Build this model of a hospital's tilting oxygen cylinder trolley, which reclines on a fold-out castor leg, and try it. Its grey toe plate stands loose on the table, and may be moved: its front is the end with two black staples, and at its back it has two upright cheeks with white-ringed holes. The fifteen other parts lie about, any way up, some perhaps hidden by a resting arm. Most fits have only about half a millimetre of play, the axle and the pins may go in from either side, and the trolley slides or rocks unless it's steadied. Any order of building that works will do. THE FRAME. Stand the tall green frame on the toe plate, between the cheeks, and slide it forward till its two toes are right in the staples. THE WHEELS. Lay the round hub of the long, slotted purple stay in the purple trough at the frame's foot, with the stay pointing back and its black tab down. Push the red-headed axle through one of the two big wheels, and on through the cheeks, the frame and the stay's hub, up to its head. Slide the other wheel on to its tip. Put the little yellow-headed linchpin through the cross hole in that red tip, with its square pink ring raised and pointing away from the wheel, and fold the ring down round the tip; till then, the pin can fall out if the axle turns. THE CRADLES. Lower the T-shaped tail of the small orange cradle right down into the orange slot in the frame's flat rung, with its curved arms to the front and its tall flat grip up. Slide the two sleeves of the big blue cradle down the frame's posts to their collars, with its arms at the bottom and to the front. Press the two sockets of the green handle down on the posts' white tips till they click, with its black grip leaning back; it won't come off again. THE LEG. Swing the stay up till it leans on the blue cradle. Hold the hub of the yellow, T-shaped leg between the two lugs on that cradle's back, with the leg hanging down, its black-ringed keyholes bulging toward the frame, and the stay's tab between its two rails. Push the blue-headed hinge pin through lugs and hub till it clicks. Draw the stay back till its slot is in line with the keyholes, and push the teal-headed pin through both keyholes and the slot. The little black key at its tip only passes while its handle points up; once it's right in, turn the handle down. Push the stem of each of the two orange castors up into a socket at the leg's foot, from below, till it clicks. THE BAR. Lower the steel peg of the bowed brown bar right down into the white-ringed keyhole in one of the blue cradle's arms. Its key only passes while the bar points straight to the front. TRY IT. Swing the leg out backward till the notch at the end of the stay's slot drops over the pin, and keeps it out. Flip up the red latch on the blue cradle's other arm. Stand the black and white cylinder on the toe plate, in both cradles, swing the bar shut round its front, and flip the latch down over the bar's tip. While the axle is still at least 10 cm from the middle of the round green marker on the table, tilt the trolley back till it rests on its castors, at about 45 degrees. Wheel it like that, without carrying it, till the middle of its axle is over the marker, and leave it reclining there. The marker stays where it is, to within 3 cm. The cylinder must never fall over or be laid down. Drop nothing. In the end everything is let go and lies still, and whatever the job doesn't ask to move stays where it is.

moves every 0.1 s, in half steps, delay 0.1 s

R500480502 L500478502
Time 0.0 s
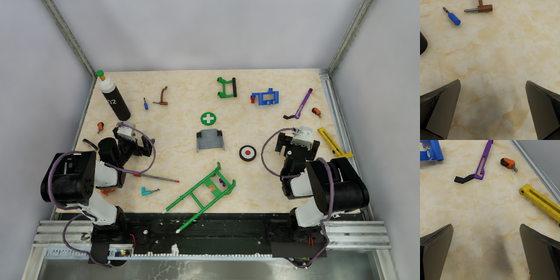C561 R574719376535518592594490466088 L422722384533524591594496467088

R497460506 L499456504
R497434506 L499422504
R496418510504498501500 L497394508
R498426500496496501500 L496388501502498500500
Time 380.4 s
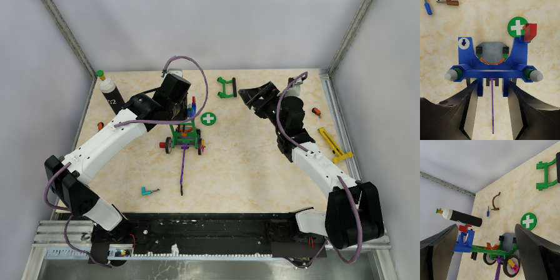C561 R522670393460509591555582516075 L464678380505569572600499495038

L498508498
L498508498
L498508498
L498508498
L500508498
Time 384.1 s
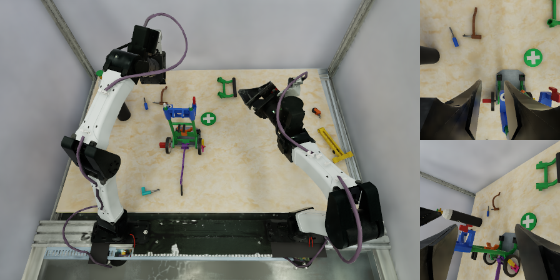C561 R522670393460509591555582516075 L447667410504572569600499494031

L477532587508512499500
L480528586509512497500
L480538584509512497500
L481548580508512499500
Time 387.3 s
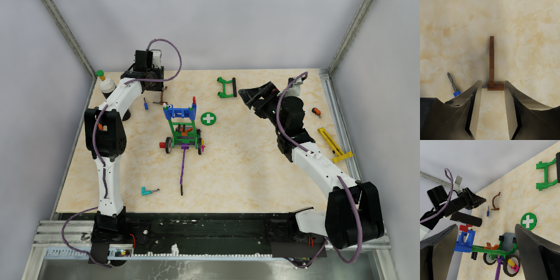C561 R522670393460509591555582516075 L434713442509570571599499487031

hold
hold
hold
hold
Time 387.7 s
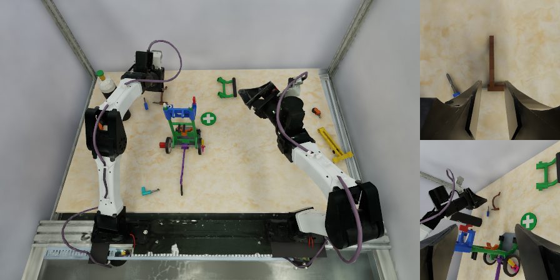C561 R522670393460509591555582516075 L434714442510570571599500486031

L500518502
L499536506498496500500
L499536506
L499540508
L499538508
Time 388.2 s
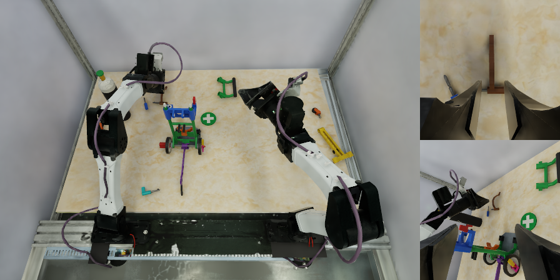C561 R522670393460509591555582516075 L434719442510571570599500486031

L496532510
L498530510
L496526510
L497524508
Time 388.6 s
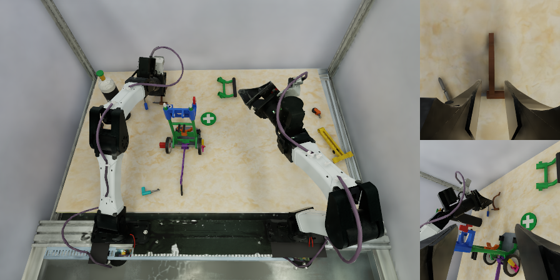C561 R522670393460509591555582516075 L434723443510571570599500486031

L497518508
L497518506
L497518508
L497520506
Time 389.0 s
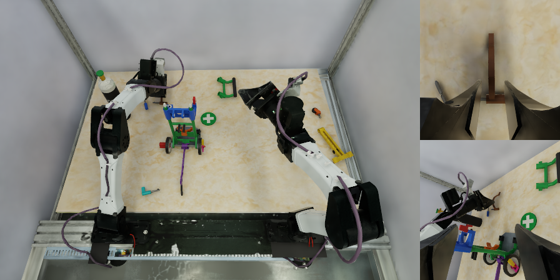C561 R522670393460509591555582516075 L435726444510570570599500486031

L497516504
L496510501
L496504501
L496502501
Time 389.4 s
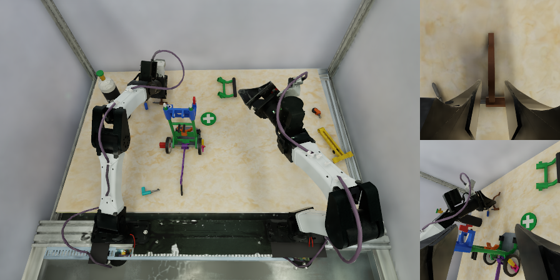C561 R522670393460509591555582516075 L435728444510570570599500486031

L496502501
L496502501
L496502501
L496502501
L496502501
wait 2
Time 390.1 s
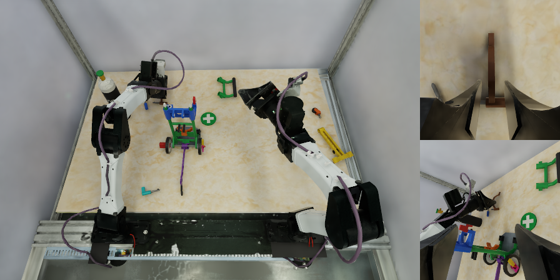C561 R522670393460509591555582516075 L435728444510570570599500486031

hold
hold
hold
hold
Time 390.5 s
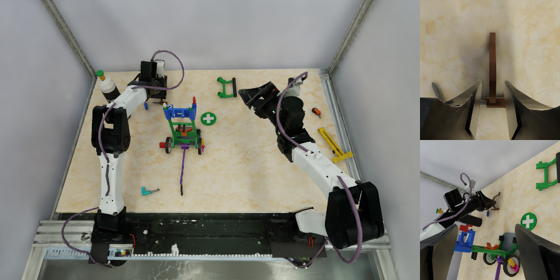C561 R522670393460509591555582516075 L434728444510571570599499487031

L502496500500498500470
L502496500500498500470
L502496500500500500481
L502496500500500500493
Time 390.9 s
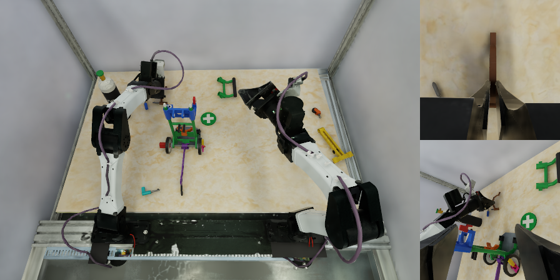C561 R522670393460509591555582516075 L434728444509571570599499488008

L502496500500500500493
L504496501500500500493
L504486501500502500493
L502474498
L504460499
L504452499
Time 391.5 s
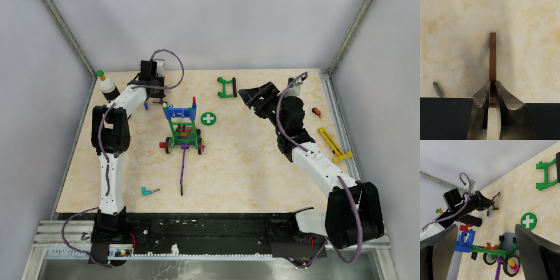C561 R522670393460509591555582516075 L434728444509571570599499488008

L504442499
L504436499
L503446496
L503458494
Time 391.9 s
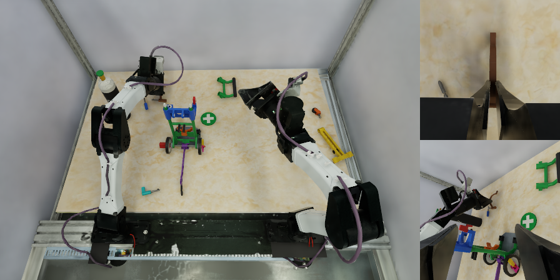C561 R522670393460509591555582516075 L434723445508571570599499488008

L503466494
L503466496
L504464499504504499493
L504462501504504499493
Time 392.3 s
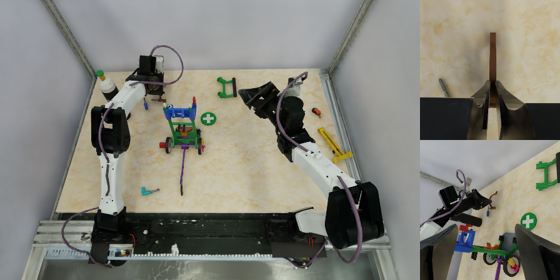C561 R522670393460509591555582516075 L434723444508572568599500488008

L504462501506504499493
L504462503506504499493
L504466503506502499493
L504474503
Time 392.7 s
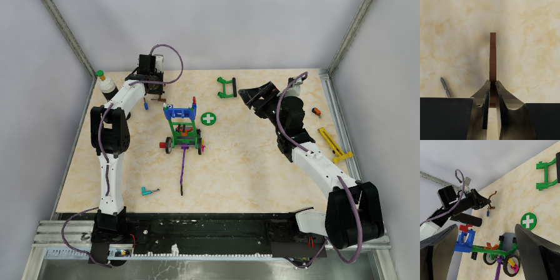C561 R522670393460509591555582516075 L434721444508572569599500488008

L502486502
hold
L502506500
L502506500
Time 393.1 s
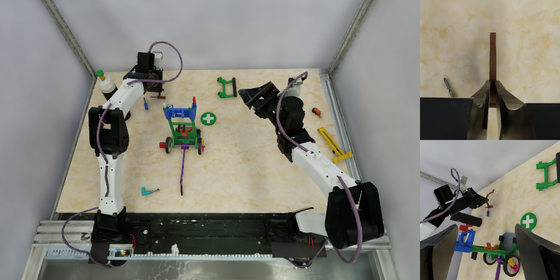C561 R522670393460509591555582516075 L434718444509571570599499488008

L500506500
L500506500
L500506500
L500506500
L500506500
L500506500
L500506500
L502488486499500494493
L502470474498500488493
L504446454498500477493
L500424437497498469493
L499406421495496459493
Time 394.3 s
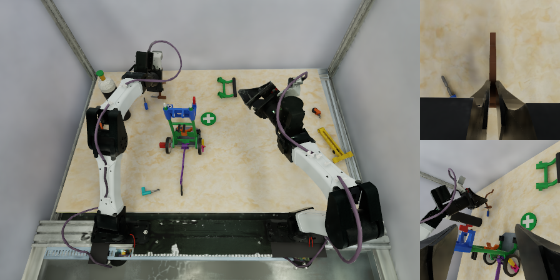C561 R522670393460509591555582516075 L435714441514570570599495486008

L500398415494496452493
L506404406490496450493
L511412400487498447493
L515420397485500447493
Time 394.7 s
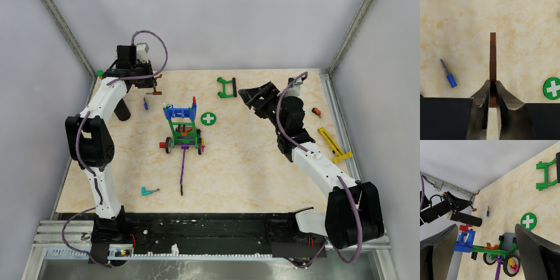C561 R522670393460509591555582516075 L434694431526565572596477486008

L515422395483500444493
L515424395481500444493
L515420395481500444493
L517422397481500442493
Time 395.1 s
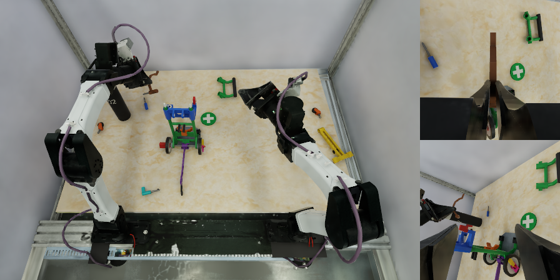C561 R522670393460509591555582516075 L434677418540558571588455487008

L519426400481502442493
L524452419480502440493
L528476440480504440493
L534508467478504438493
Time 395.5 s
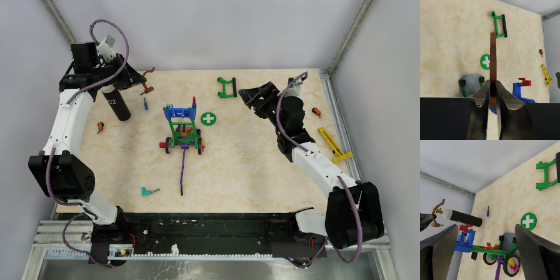C561 R522670393460509591555582516075 L436661403554546570573432488008

L536524490480504436493
L536524502486502437493
L534514506492502438493
L534498506496500439493
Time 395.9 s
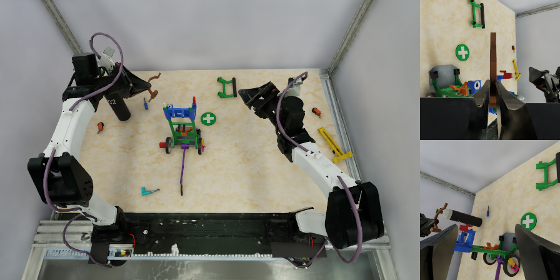C561 R522670393460509591555582516075 L440666402565538566555416495008

L532486505500500439493
L530484505502500441493
L530488503501502443493
L528490501503502446493
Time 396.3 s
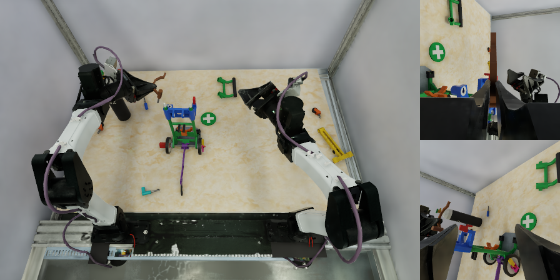C561 R522670393460509591555582516075 L444667403572520567528404499008

L528494501501502447493
L524510502499502457493
L522524504498504465493
L518536503496504475493
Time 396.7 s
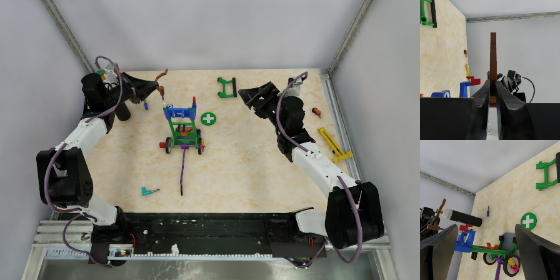C561 R522670393460509591555582516075 L447665403574504568509400496008

L514540502495502481493
L510542500494502487493
L508544499493502491493
L506550499491502492493
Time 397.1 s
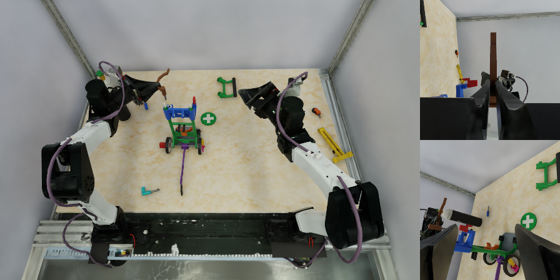C561 R522670393460509591555582516075 L447666403574499567503400495008

L506556499491502494493
L506554499488502496493
L506548499488502496493
L506542499490502496493
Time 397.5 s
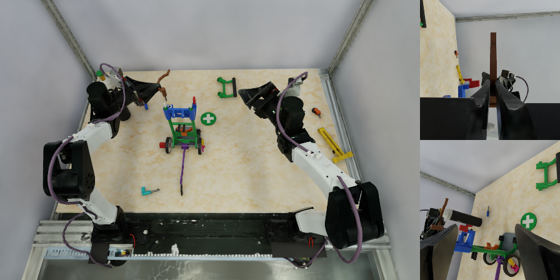C561 R522670393460509591555582516075 L447668403574497567502400494008

L506542499490502496493
L506542499488502496493
L506544499488502496493
L506542499488500496493
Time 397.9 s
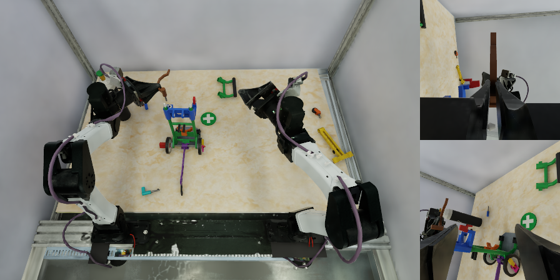C561 R522670393460509591555582516075 L447669403574497567501400494008

L506526499492500497493
L502506498
L500492500
L498492502
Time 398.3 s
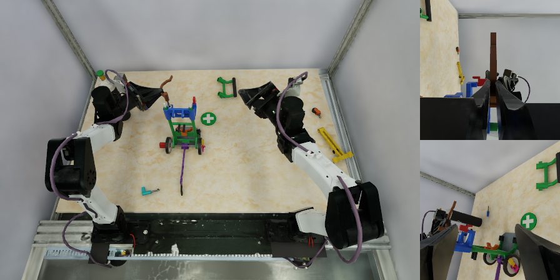C561 R522670393460509591555582516075 L449674403575499566499400499008

L498494502
L498496502
L498496502
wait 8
L500500500
L500502500
L502506500
L502508500
L502508500
L500508500
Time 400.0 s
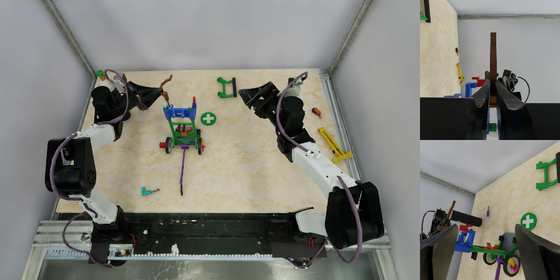C561 R522670393460509591555582516075 L448673403574499567499400499008

L500508500
L500508500
L500508500
L500510500
L500510500
L502510500
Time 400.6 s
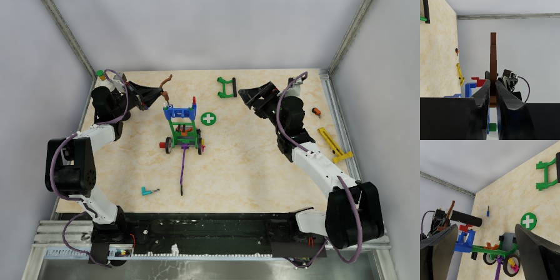C561 R522670393460509591555582516075 L448673403574498567499400498008

L502508500
L502508502
L500506500
hold
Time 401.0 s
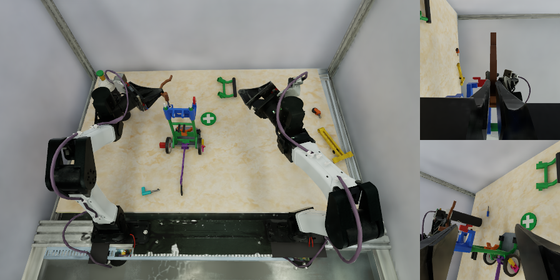C561 R522670393460509591555582516075 L448674403574499567499400499008

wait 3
L500502500
L502504500
L502508500
L502510500
L502508498
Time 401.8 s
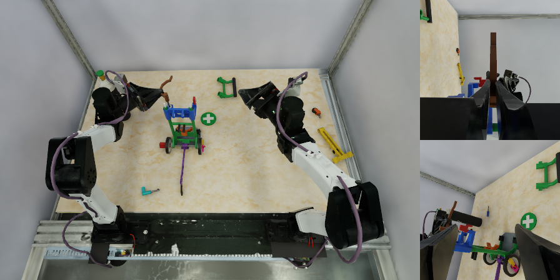C561 R522670393460509591555582516075 L448675403574499567499400499008

L502504500
hold
hold
hold
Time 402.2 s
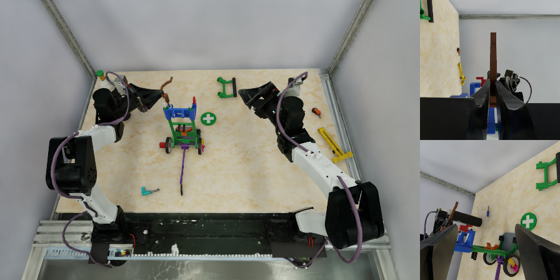C561 R522670393460509591555582516075 L448676403574499567499400499008

L504504501500502502493
L504508501497502504493
L504512501
L502514502
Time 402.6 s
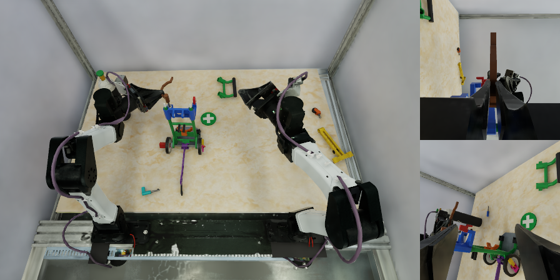C561 R522670393460509591555582516075 L449676403575499567499400499008

L502518502
L500522502
L500518500
L500514498
L500508498
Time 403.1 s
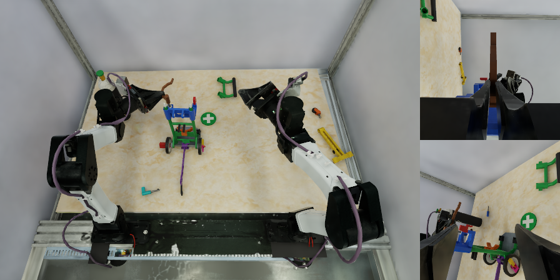C561 R522670393460509591555582516075 L449679403574501567499400502008

hold
hold
hold
L500508500
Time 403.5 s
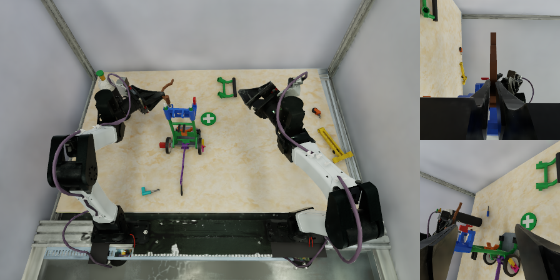C561 R522670393460509591555582516075 L449679403574501567500400501008

L500514500502504500493
L500520500
L500522500
L498516498
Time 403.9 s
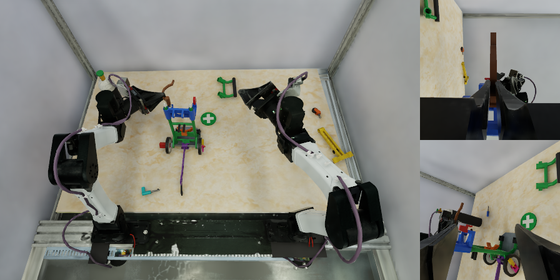C561 R522670393460509591555582516075 L449682404575501566500400501008

L498512498
L498514498
L498514498
L498510498
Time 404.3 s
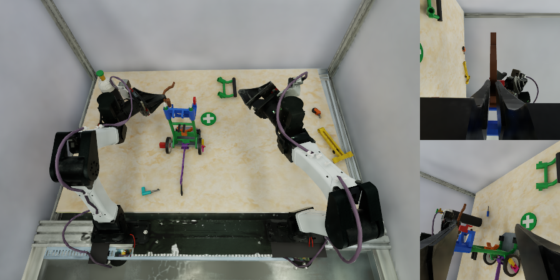C561 R522670393460509591555582516075 L449684403575500566500400500008

L498506498
L498506500
L498506500
L498508500
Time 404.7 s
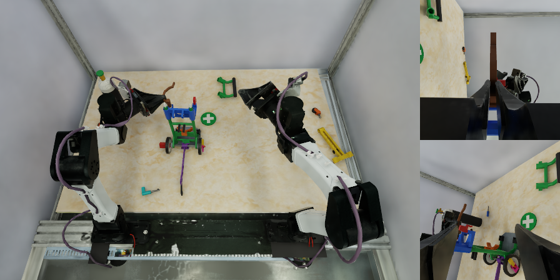C561 R522670393460509591555582516075 L449684403575499566500400499008

L500506500
L500506498
L500506498
L500506498
L500506498
L502506498
L500506498
L500506498
L500504500
L502500498500500500493
L502500500500500500522
L500500500502500500522
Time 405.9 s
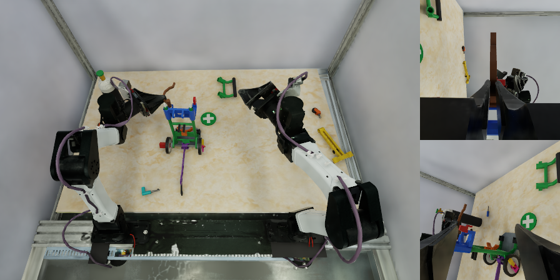C561 R522670393460509591555582516075 L449684403576499565500400499009

L500500500502500500520
L500490502
L500482502506498501500
L497480504508498501500
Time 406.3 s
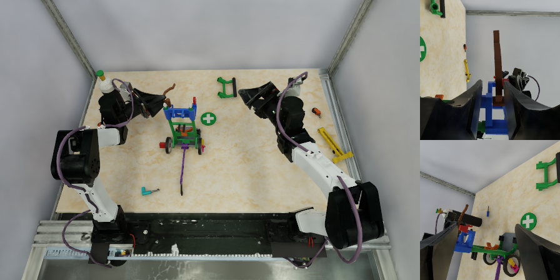C561 R522670393460509591555582516075 L449686403576501565500400502029

L497480504508498501500
L485480491508498501500
L473480479508498501500
L465482470508498501500
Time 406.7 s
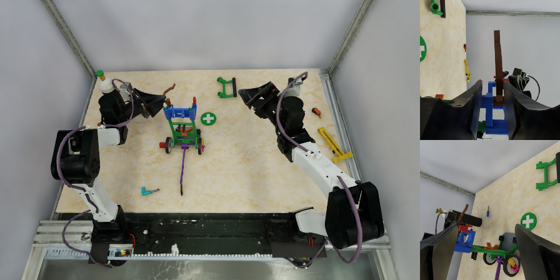C561 R522670393460509591555582516075 L449687402576502565500400503029

L459478467508498499500
L465478470510500500500
L477476478510502500500
L483476481510502502500
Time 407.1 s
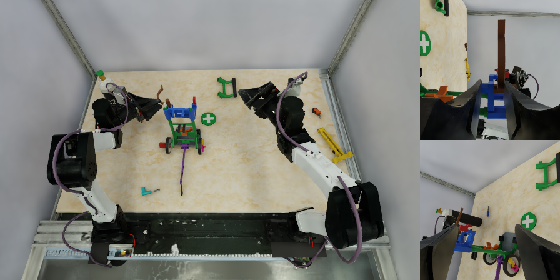C561 R522670393460509591555582516075 L444687399576502565500400503029

L483476481508500501500
L481476481508500501500
L479478480508500501500
L479482480508500501500
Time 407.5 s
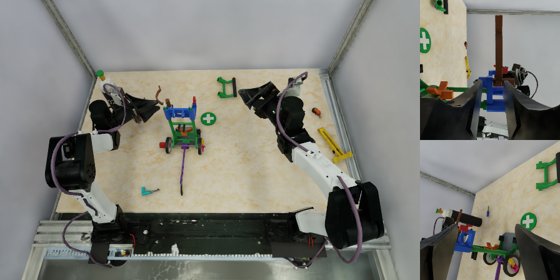C561 R522670393460509591555582516075 L442686397576501565500400502029

L481486481506500501500
L486484486508500501500
L491480490510500502500
L495478493510500502500
